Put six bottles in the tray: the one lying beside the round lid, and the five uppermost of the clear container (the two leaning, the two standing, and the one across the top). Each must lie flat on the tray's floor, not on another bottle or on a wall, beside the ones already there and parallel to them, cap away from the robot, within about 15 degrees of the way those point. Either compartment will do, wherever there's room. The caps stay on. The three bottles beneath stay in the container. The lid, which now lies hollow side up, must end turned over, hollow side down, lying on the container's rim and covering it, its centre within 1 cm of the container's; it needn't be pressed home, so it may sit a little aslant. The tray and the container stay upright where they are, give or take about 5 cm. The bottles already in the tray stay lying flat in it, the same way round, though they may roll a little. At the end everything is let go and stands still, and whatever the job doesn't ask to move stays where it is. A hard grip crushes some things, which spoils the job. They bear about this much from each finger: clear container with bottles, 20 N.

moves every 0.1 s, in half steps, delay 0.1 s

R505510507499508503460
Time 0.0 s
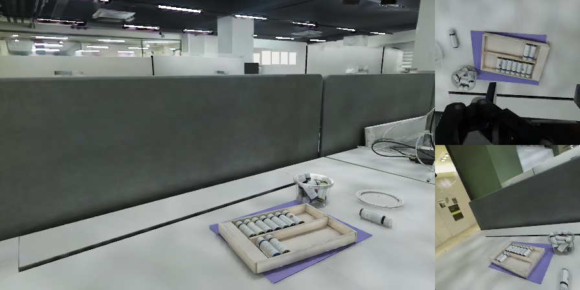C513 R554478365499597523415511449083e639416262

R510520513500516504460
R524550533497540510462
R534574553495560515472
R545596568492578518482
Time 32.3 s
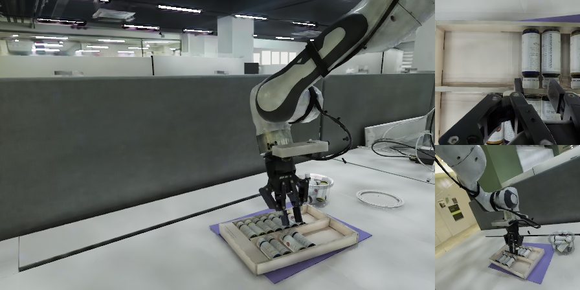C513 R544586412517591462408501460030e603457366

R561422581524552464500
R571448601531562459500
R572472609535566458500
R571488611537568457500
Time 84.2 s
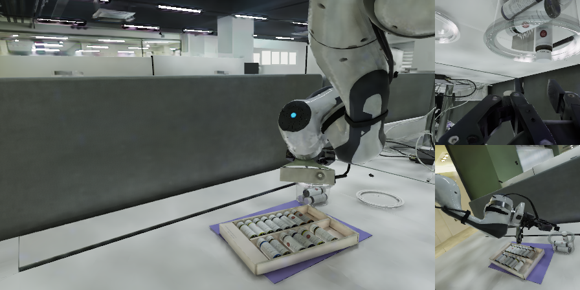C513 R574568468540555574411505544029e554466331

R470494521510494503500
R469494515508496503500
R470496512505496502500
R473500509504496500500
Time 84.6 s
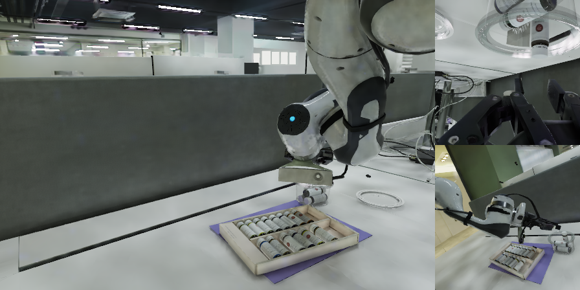C513 R573567470539553575410504544029e553470331

R483502507
R493502505
hold
R504500500
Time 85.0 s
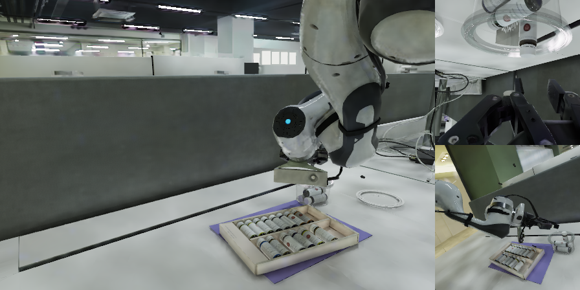C513 R569567471538551577409503542029e552472330

R504498500
hold
hold
hold
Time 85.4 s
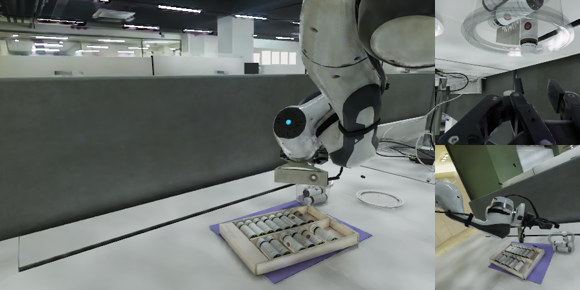C513 R570567472538551577409503542029e552472330

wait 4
R506512504500500504500
R513524512501500508500
R516534519500500506500
R519542525
R514542529
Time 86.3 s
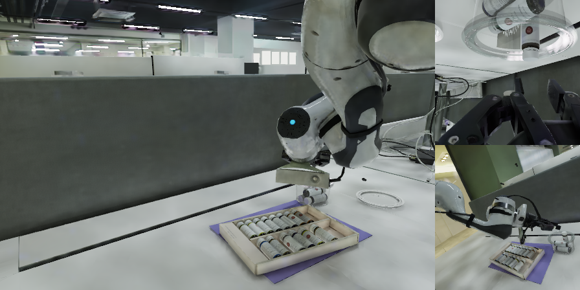C513 R572569472537553577410500543029e553474332

R506542530
R500538526
R496534523
R496528521
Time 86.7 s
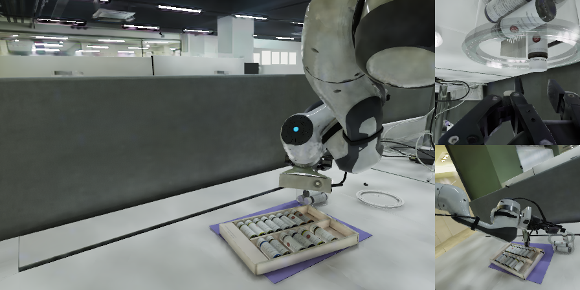C513 R574574475537552577410500543029e554478335

R497526519
R496522517
R496520512
R496516510
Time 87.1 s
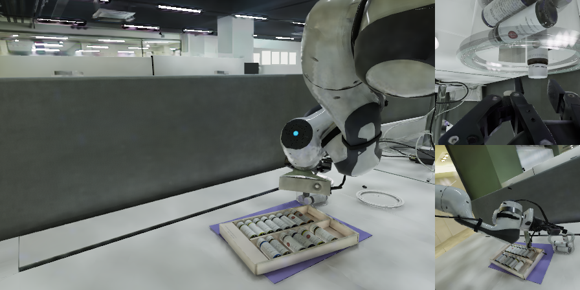C513 R574576477537552577410500543029e554480336

R495514509
R494512507
R496512506
R496512506
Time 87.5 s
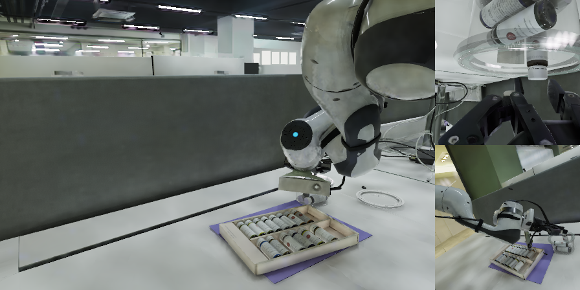C513 R574576477536552577409500542029e554481337

R499510503
R499506503
hold
R501496502
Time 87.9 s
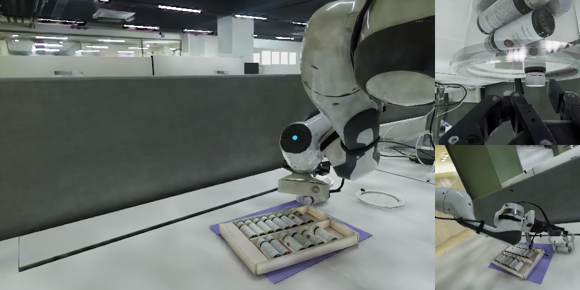C513 R574578478536552577409500542029e555482337

R500494500
R502494499
R502496499
R502496499
R502496499
R502496499
R502496499
R502496499500502500470
R502496499500502500470
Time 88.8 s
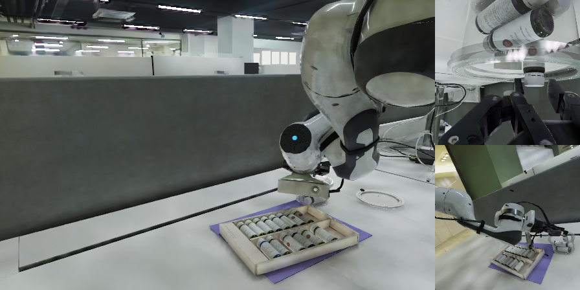C513 R573578478536552577409500542028e555482337

R502496499500502500473
R501496497500500500478
R501496497500500500478
R501496497500500500478
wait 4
R502496495
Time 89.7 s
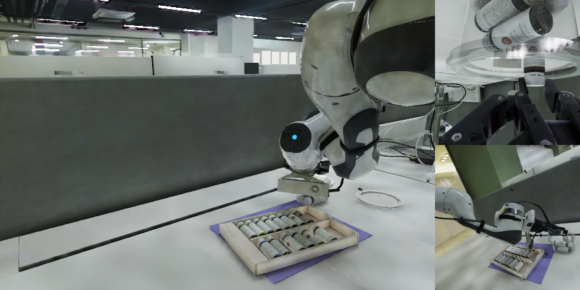C513 R573578478536552578409500542021e555482337

R501492493
R498484490
R496478484
R492470481
R490462476
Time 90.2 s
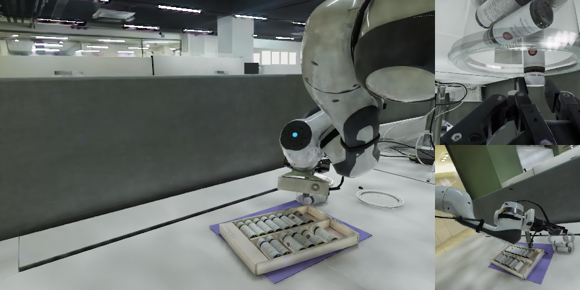C513 R574576478536552577410499543021e554481337

R489452472
R488442470
R484418470
R480398467496498495490
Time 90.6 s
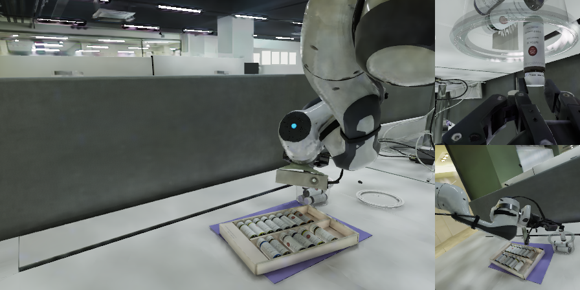C513 R572569476536552578410497543021e554475334

R476392456486496493490
R473394444475494491490
R477432417445486488490
R480470396424480488490
